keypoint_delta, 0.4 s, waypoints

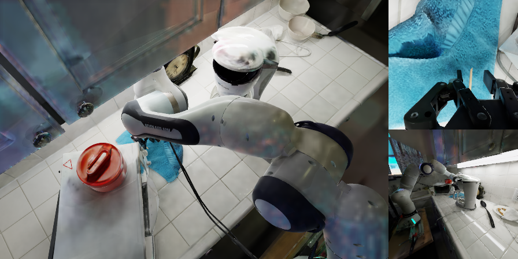R -181 870 396, -16 96 -22, -57 -27 -77, 40. Camera 907, -1 89 46, 100 1 0

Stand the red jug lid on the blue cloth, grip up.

R615448430519483591501520615
